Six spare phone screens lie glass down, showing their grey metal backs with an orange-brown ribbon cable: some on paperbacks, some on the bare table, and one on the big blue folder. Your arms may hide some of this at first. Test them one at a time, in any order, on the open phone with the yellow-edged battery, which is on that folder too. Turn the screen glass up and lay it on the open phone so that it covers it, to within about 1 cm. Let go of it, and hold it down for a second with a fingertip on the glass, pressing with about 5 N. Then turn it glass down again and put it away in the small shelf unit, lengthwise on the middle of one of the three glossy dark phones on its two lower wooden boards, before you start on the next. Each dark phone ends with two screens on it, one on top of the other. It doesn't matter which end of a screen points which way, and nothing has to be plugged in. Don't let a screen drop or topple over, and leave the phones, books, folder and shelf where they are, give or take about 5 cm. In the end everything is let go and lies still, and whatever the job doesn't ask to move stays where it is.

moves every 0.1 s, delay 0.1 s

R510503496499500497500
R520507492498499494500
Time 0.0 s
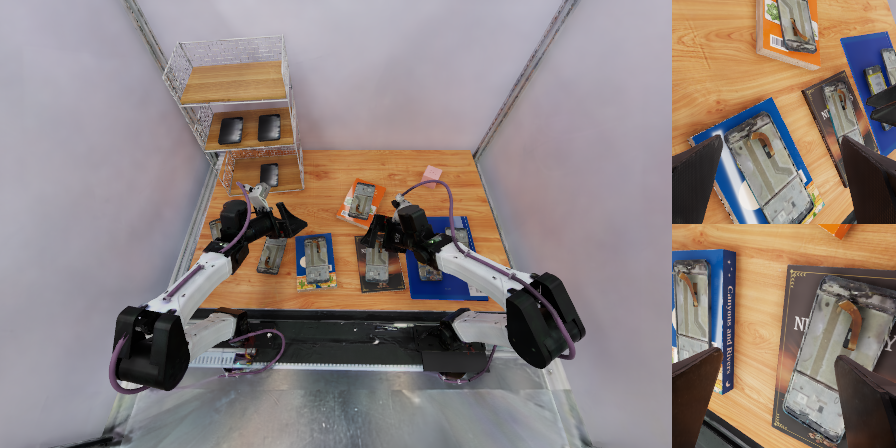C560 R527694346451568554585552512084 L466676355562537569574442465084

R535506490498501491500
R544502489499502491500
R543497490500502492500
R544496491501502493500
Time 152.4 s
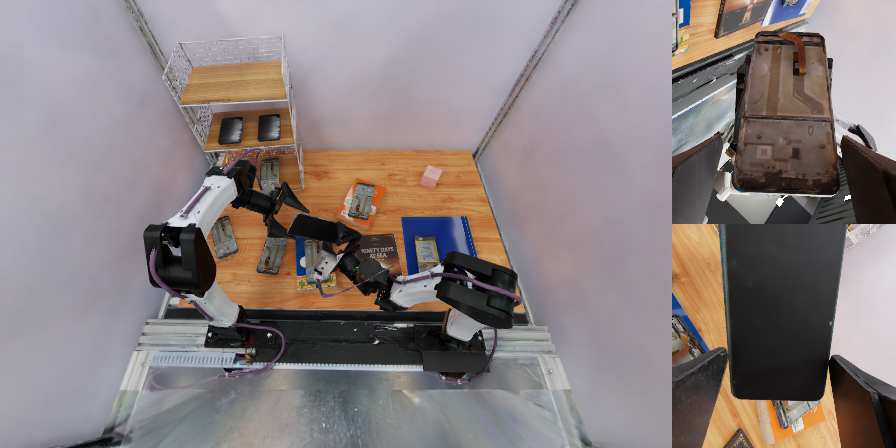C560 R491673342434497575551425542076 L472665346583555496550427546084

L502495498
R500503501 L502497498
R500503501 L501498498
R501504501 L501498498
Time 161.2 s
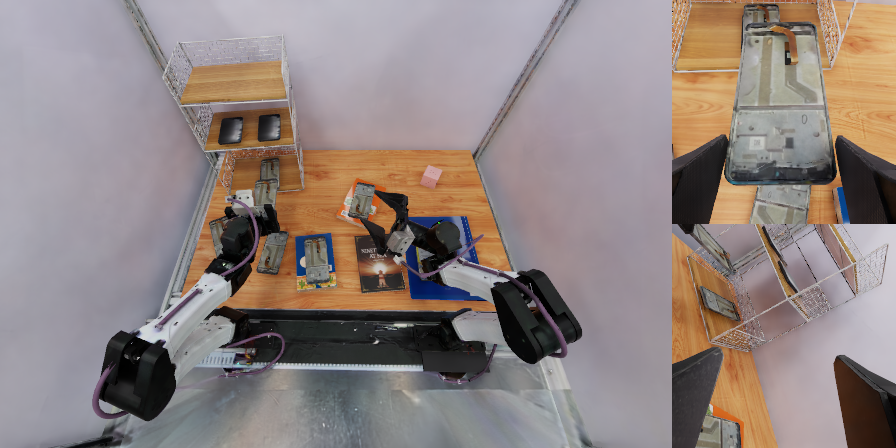C560 R518650349409479535535416542083 L439671362497520598600495504076

L493481533523495502490
L494478528519497500490
L492480530516497498490
L491481532515497498490
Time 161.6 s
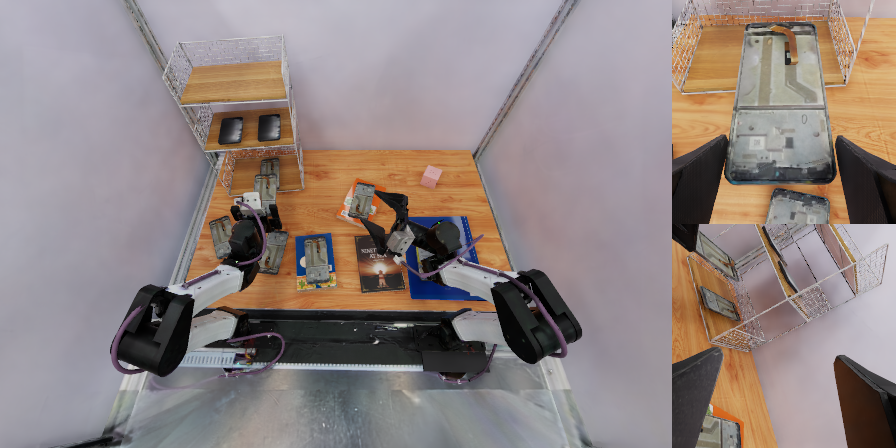C560 R518650349409479535535416542083 L437676370493509599600502506076

L493486537513497498490
L494492542510498499490
L495487545512498498490
L495482545513498498490
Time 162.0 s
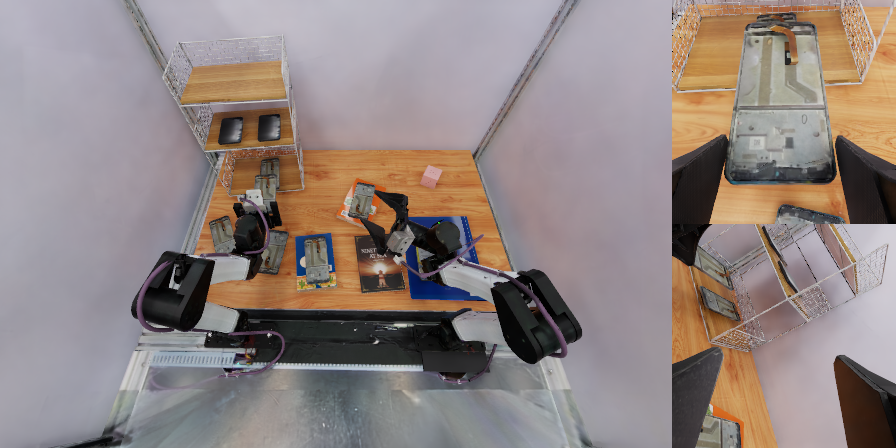C560 R518650349409479535535416542083 L435684378492512599600504508076

L494485546513498498490
L494487543511498498490
L494487541511498499490
L495483533511498499490
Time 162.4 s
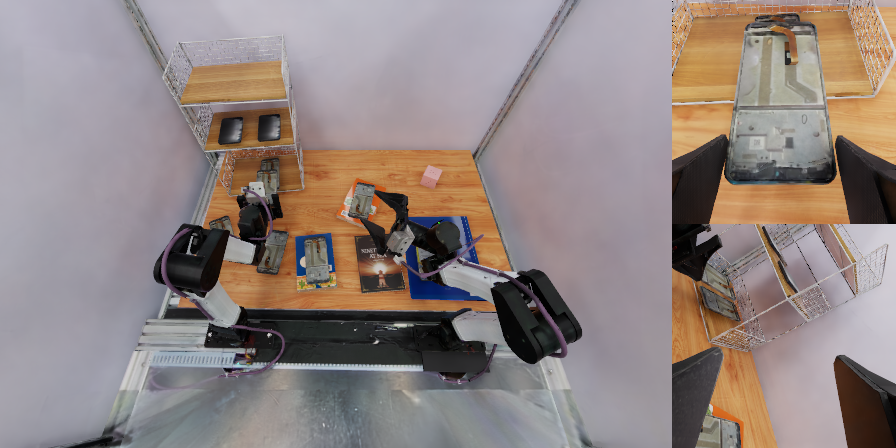C560 R518650349409479535535416542083 L434690389491513599600503509076

L496481529512498499490
L496481526511498499490
L495480525511498499490
L495480523511498499490
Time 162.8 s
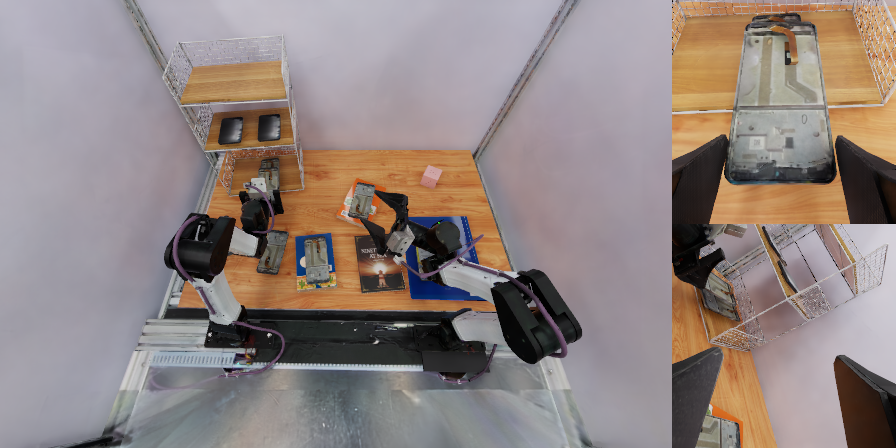C560 R518649349409479535535416542083 L433693394491514599600503508076

L495480521511497499490
L495480520511497499490
L495479520511497499490
L494479519511497499490
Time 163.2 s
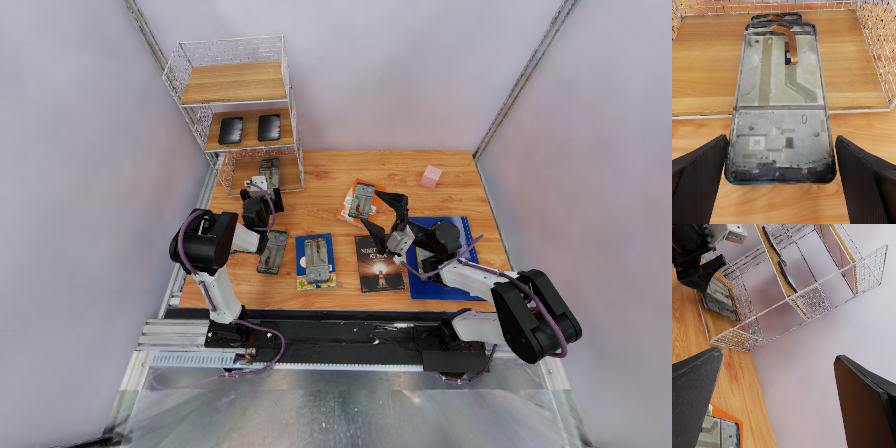C560 R518649349409479535535416542083 L433695397491514599600503509076

L494478519511497499490
L495477516511497499490
L496476514511497499490
L496475512511498499490
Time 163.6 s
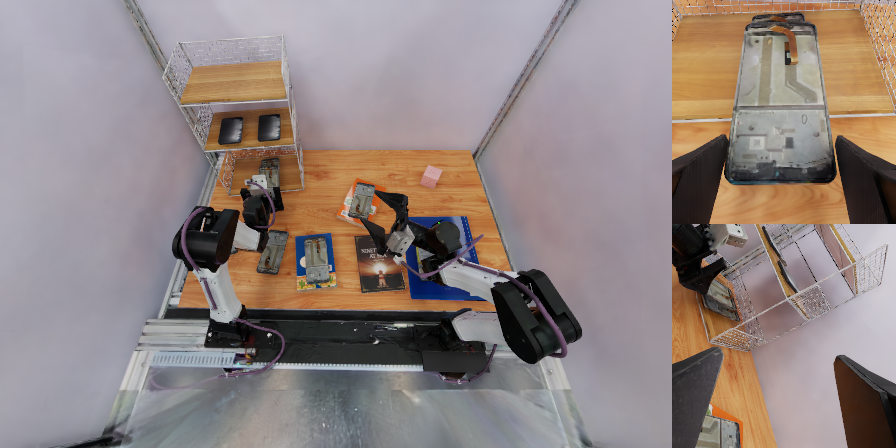C560 R518649349409479535535416542083 L432696399491514599600503509076

L496475512511498499490
L496475512511498499490
L496475512511497499490
L497477511510497499490
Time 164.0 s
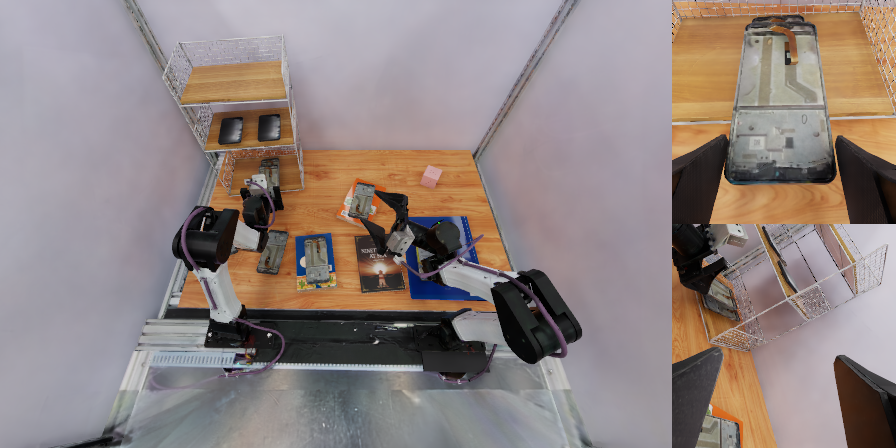C560 R518649349409479535535416542083 L432696400491514599600503509076

L497482507508498500490
L498488504505498500490
L498494501503499500490
L498498500
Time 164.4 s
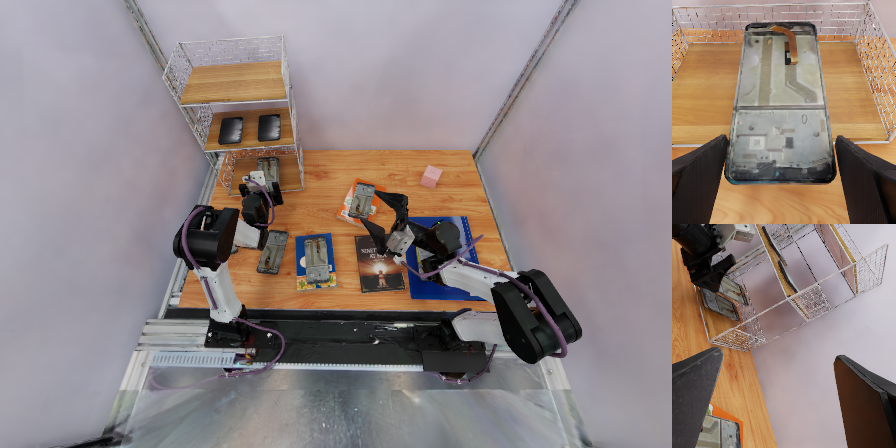C560 R518650349409479535535416542083 L432690403490505599599501510076

hold
L499502499
L500503499
L500503499
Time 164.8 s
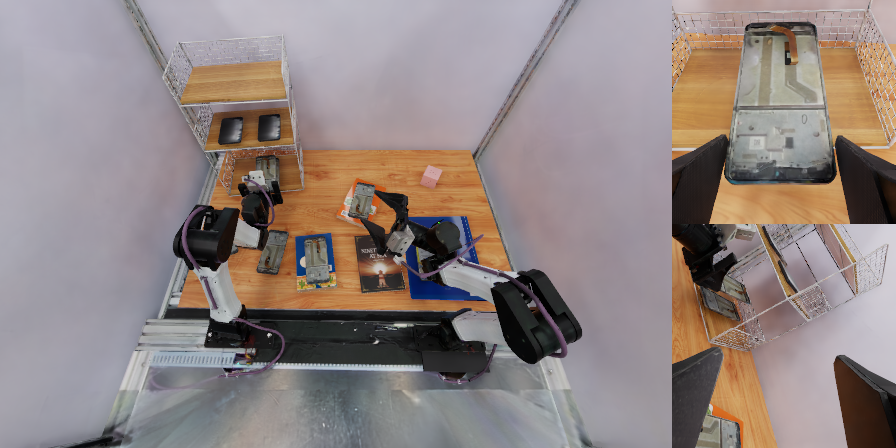C560 R518650349409479535535416542083 L432689403489504599599501510076

L500503499
L500503499
L500503499
L500503499
L500503499
L500502499
L500502499
L501502499
L500502499
L500502499
L500506502497500500490
L500510505496500500490
L499515514494500500490
L498517522494500500490
L497515529495500499490
L497515531495500499490
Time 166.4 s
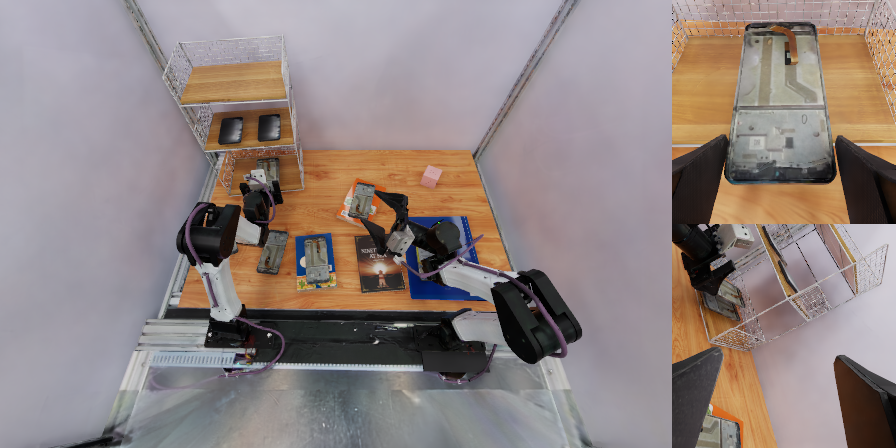C560 R518650349409479535535416542083 L430694406488509599599502512076

L499512531496501499490
L500509529
L502505521
L502503515501502498490
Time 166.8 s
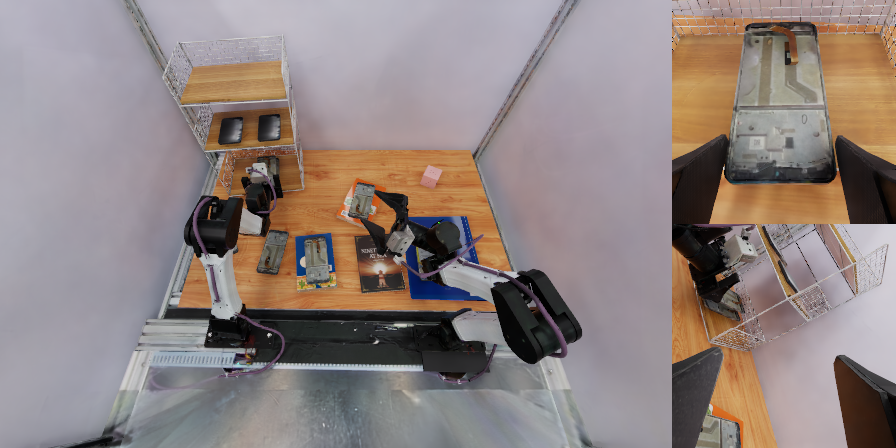C560 R518650349409479535535416542083 L429699415487513598599503513076

L502503512
L502504510
L503503509503501498490
L503499507503501498490
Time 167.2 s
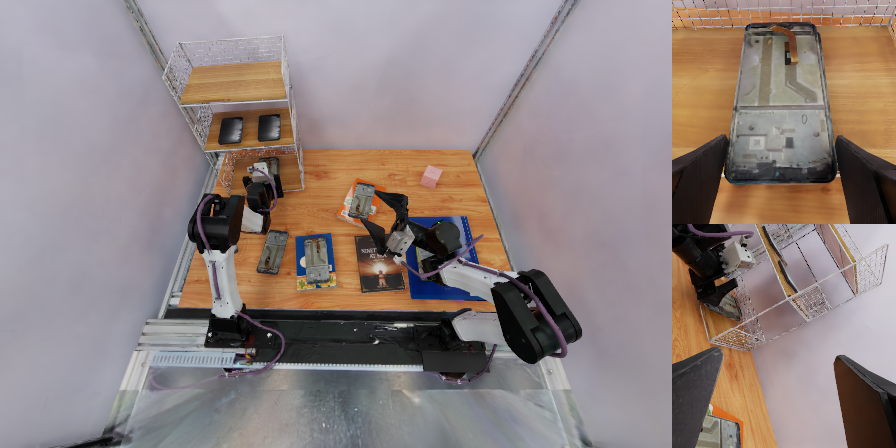C560 R518650349409479535535416542083 L428703417487515598599503512076

L504496507504501498490
L504497507504501498490
L504499507503501498490
L503499506503501498490
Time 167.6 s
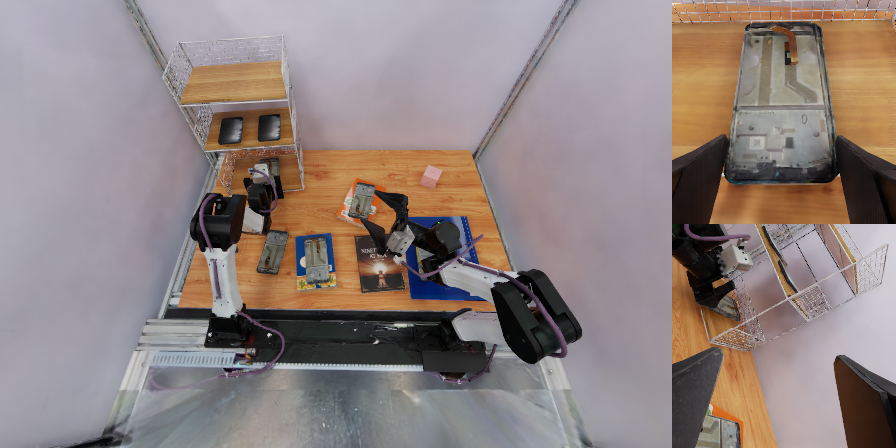C560 R518650349409479535535416542083 L428704418487515598599503512076

L503501505
L503501503
L503501503
L503500503
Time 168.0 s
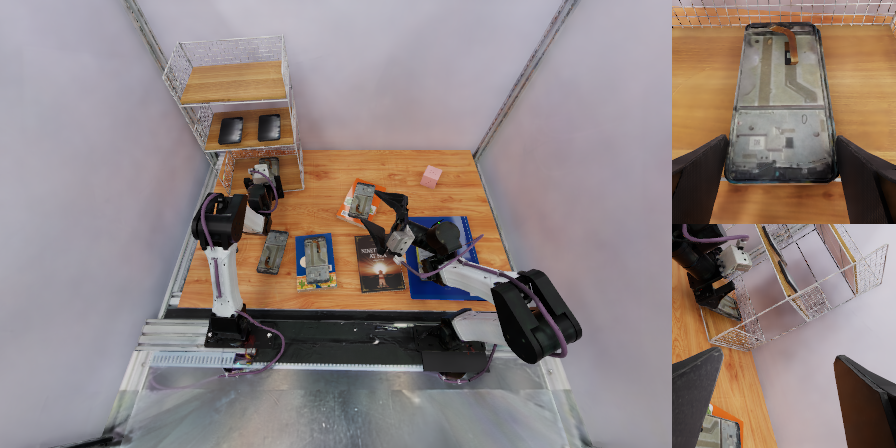C560 R518650349409479535535416542083 L428704418487513598599503512076

L503501503
L503501503
L503500503
L503501502
L503501501
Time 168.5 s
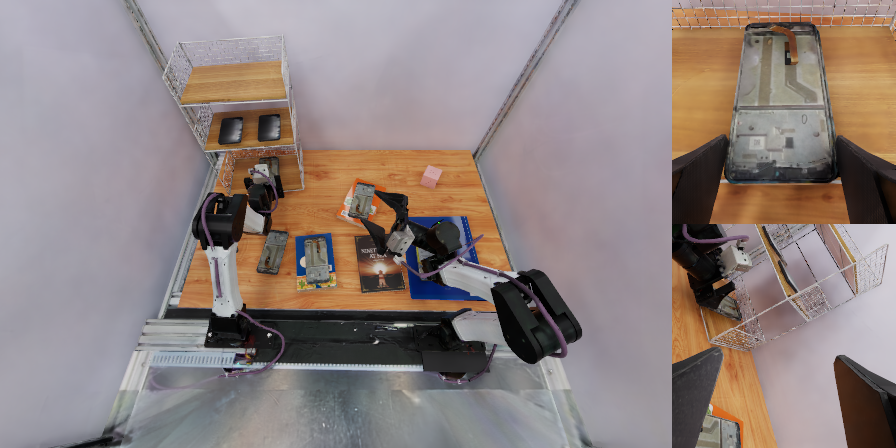C560 R518650349409479535535416542083 L428704419488512598599503512076

L502501501
hold
hold
hold
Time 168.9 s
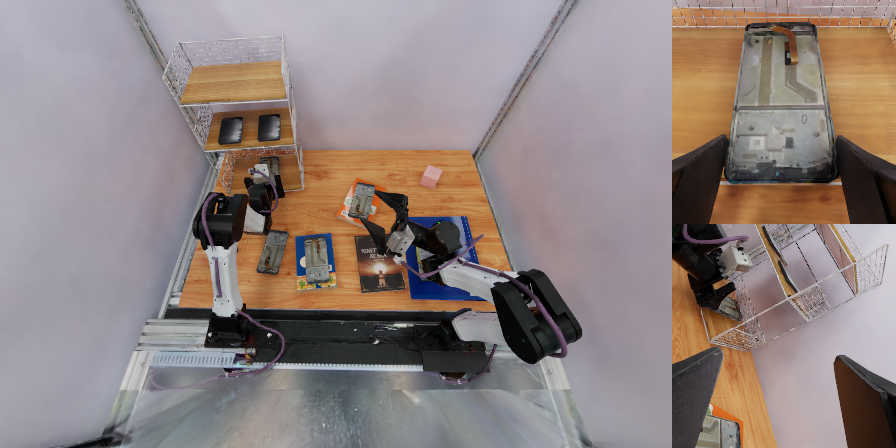C560 R518650349409479535535416542083 L429705419488512599599502512076

hold
hold
R506506497495501499500 L501500499499500501514
R511512495491503497500 L500500499499500501509
R521506486493505498500 L500500499499500501508
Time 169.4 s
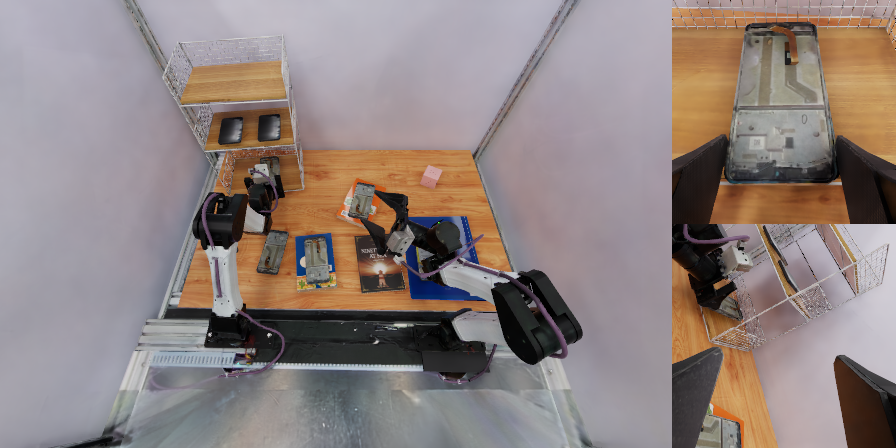C560 R518649349409480535535416542083 L429705419488512599599501511080

R528502479494506499500 L499500499
R526502481496506499500
R522499484498505500500 L500497499
R517500488499504500500 L499496498498500500500
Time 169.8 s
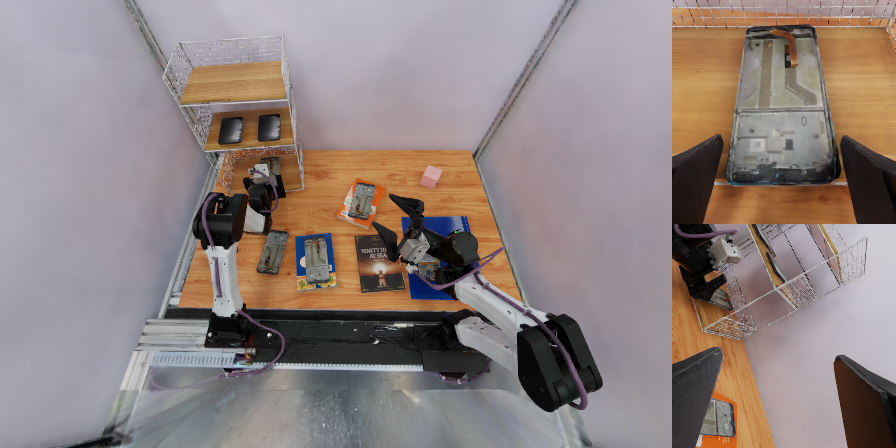C560 R527644343411478541538416538083 L429705419489512599599501511084

R510508494497503500500 L500496492496499501500
R505511497496501499500 L501496485495499501500
R500514501495500499500 L504489476496499501500
R499515502494500499500 L505482468
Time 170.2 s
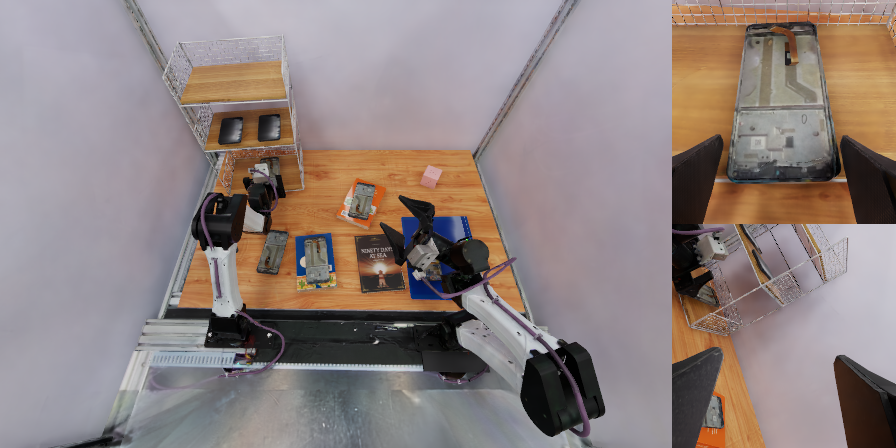C560 R530642340413476543541415534083 L429705418489515598599502511084

R499513502495500499500 L507476461501499500500
R499512502495500499500 L509471458503499500500
R499510502496500499500 L507472465505499500500
R500507501 L507478465503498500500
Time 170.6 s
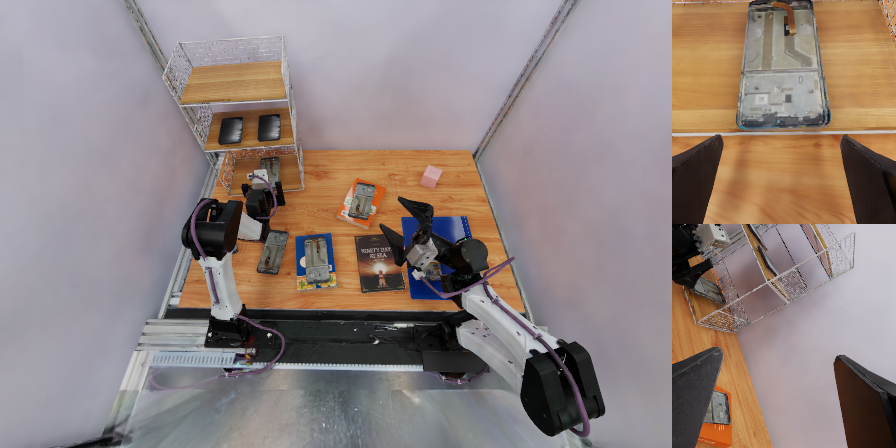C560 R530644340413478544540416537083 L430702406489519598599503511084

R500504501 L508485464500498500500
L509492461497498500500
L522490472495500498500
L533489483493500496500
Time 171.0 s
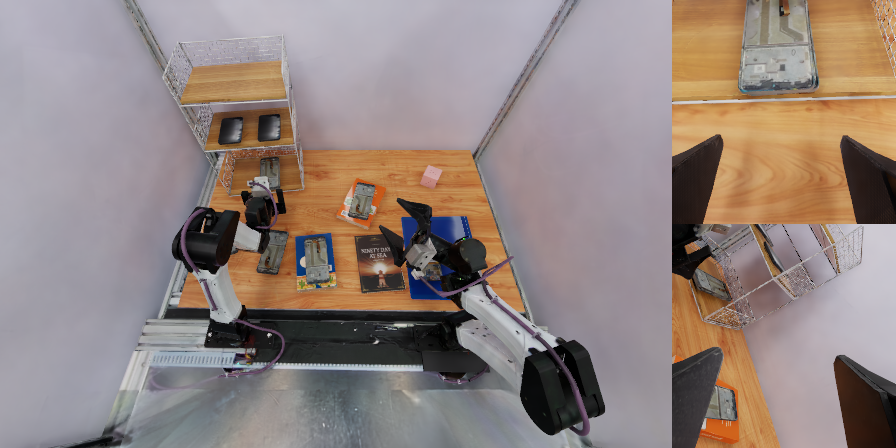C560 R530646340413479544539416538083 L433699396489521597599504510084

L534492490492500496500
L538496494489501496500
L538497496488500496500
L540499496486500495500
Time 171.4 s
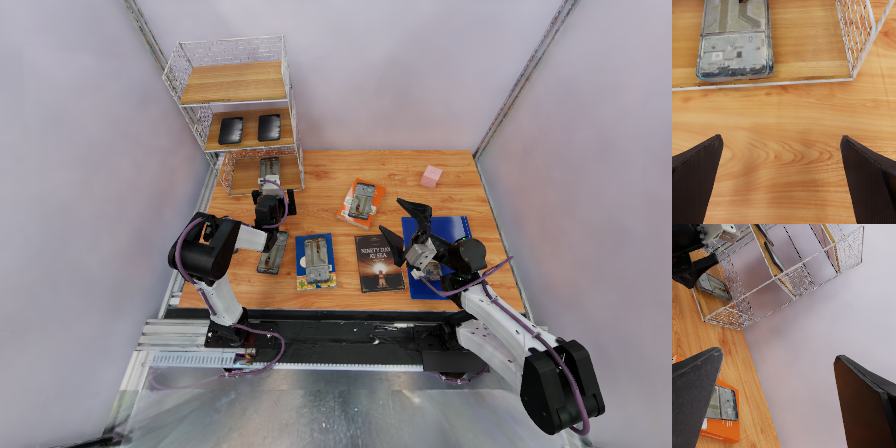C560 R530646341413479544539417539083 L445698394494529595600502505084

L544500494485501495500
L544501493485501495500
L542501492484501496500
L542502492484501496500
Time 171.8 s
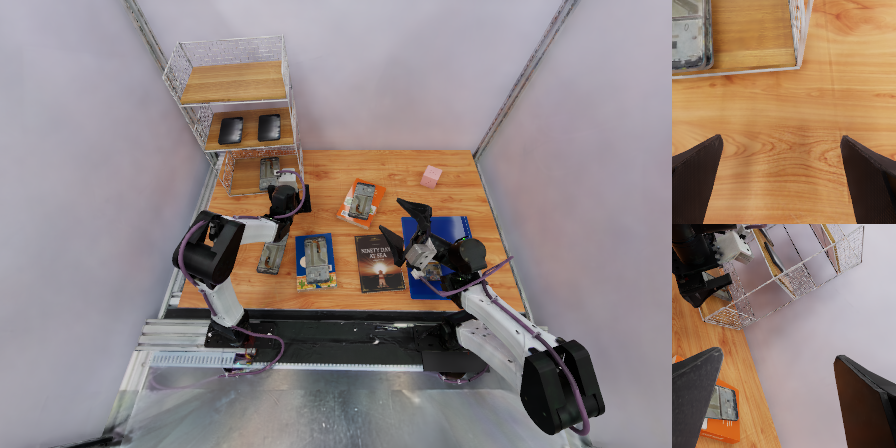C560 R530646341413479544539417539083 L460698395500542591600498501084

L542504492484501497500
L543509491483501498500
L529515489486501500500
L529515488486501500500
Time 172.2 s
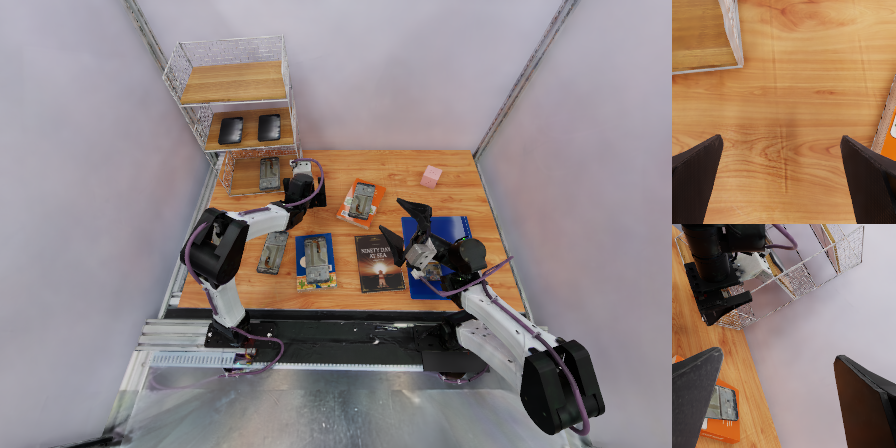C560 R530646341413479544539417539083 L473694396506550587600493497084

L531512488486501499500
L542506492485502498500
L536504493488502498500
L535505491488503498500
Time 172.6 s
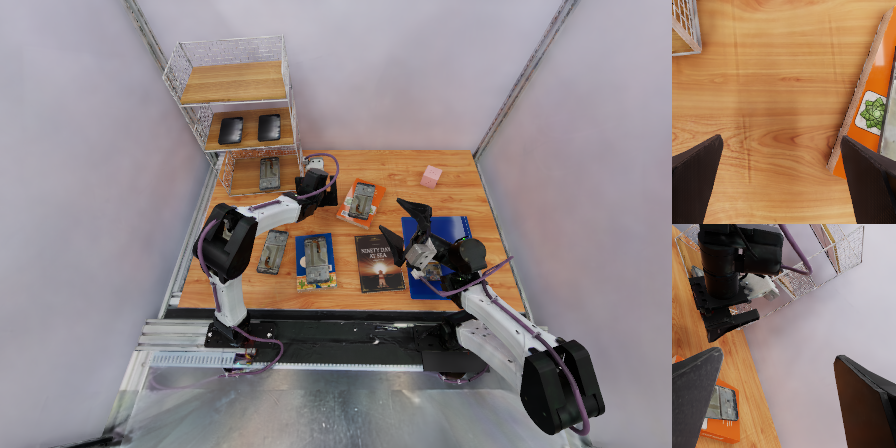C560 R530646341413479544539417539083 L485695395510560580599490495084

L534508490487502499500
L541506492487503499500
L535505492489503499500
L534506492491503499500
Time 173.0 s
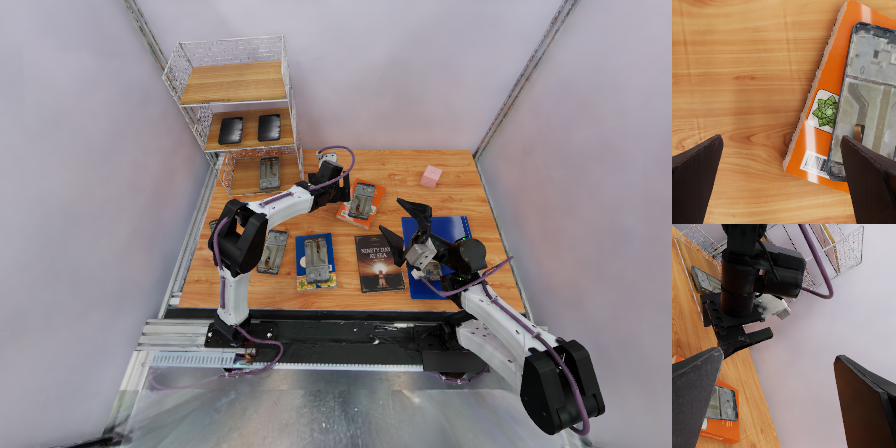C560 R530646340413479544539417539083 L496694396514566574599487493084

L530506495493501500500
L530504501495500500500
L527504500497500500500
L521509496497500501500
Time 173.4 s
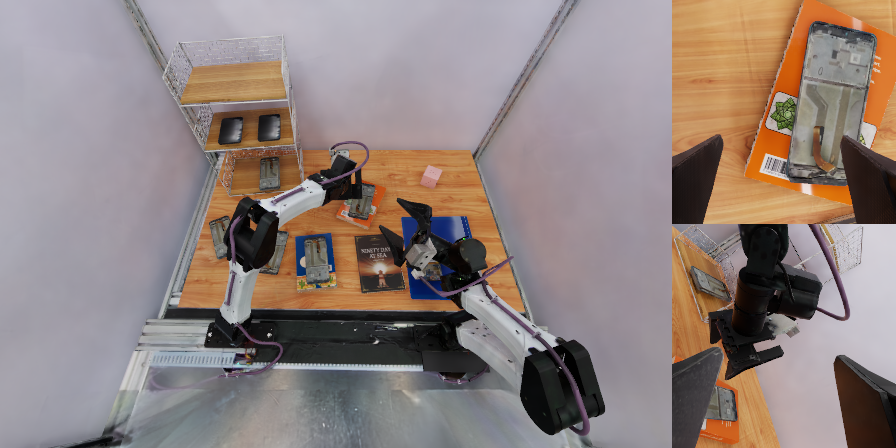C560 R530646340413479544539417538083 L506693397518569570598484491084

L516512495498500502500
L514513496498499503500
L513513497499499503500
L510510497499499503500
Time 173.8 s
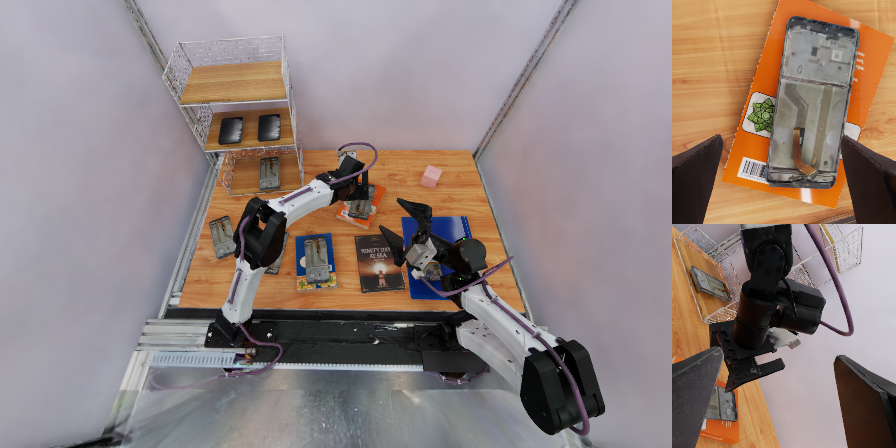C560 R530646340413479544539417538083 L511695397518570569598484490084

L508509497
L506507498
L507508499
L507508498
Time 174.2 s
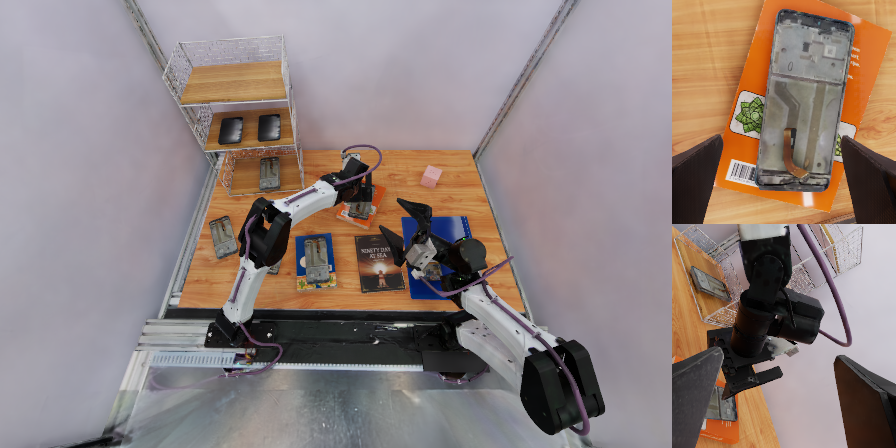C560 R530646340413479544539417538083 L514698396518571568598485489084

L506507498
L504505498
L502503499
L502502499
